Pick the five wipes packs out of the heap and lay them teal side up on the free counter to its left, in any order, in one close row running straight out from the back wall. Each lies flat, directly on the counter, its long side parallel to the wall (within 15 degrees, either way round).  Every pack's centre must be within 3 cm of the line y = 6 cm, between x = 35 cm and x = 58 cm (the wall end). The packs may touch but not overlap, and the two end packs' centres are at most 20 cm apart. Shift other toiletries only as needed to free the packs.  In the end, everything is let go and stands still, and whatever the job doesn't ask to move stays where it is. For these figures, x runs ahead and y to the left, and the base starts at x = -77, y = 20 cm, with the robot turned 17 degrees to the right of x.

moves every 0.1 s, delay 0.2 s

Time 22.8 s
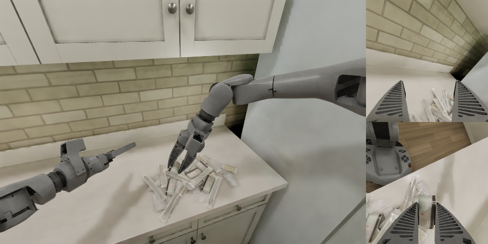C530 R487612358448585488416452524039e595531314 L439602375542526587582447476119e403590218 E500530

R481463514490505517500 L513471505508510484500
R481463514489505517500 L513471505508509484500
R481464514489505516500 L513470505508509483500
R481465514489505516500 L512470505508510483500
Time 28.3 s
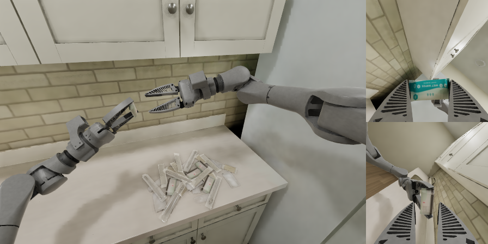C530 R468553376404520483474431567056e584546317 L455556379570458558514428432095e403595246 E500530

R500497501 L500498499
R500498500 L500498499
R500498500 L500498499
hold
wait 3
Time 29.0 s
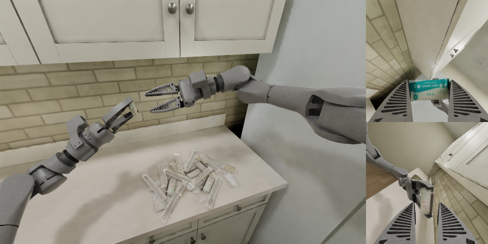C530 R468552376404520483474431567056e584546317 L455555379570458558513428432095e403595247 E500530

L501504505499499501500e501501501
L503516518496497503500e502501506
L506533535492495506500e502500515
L506550551488493510500e503500523
L505563561485492513500e504498530
L505574566483491515500e506497536
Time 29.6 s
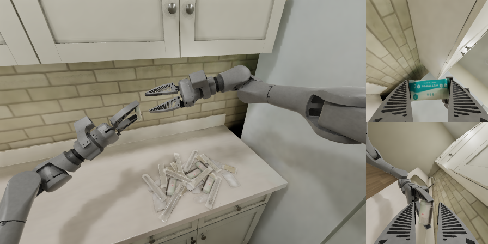C530 R468552376403520483474431567056e584546317 L457568391569471566524422442095e404594252 E500530

L501584568481489519500e507494539
L493588566480488522500e507491542
L483588561481487525500e508488544
L472584554482487527500e508485545
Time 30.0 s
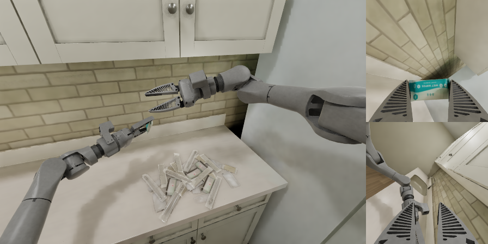C530 R468552376403520483474431567056e584546317 L458605417561510579553420470095e407592266 E500530

L459573545483486528500e509481544
L447560538485485530500e509479542
L438544530487486531500e509477539
L432527523489486530500e509476536
